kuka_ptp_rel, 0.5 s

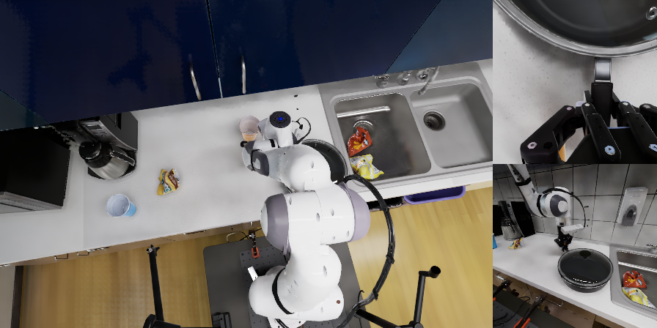R joints -14 20 6 -133 -4 152 -68, 519 -64 60, 0 0 -100, -88 48 0, 26. Camera 133 115 1221, 30 -6 -95, -18 -98 0

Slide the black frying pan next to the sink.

PTP_REL {A1 -0.11, A2 -0.06, A3 0.14, A4 -0.02, A5 0.06, A6 0.07, A7 0.10}
GRIP(50.0)
